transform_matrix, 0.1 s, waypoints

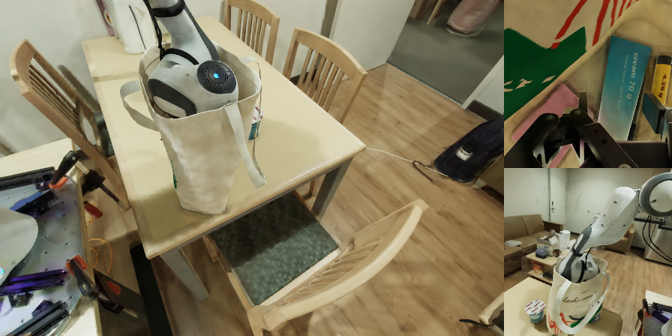R 502 73 45, 1 34 -94, 99 14 6, 56. Camera 358 -417 605, 31 54 -78, 87 -49 1
matrix: -0.147 0.989 0.006 0.502 0.931 0.137 0.340 0.073 0.335 0.055 -0.940 0.045; gripper: 0.056

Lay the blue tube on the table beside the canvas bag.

matrix: -0.155 0.988 0.013 0.510 0.929 0.141 0.341 0.074 0.335 0.065 -0.940 0.031
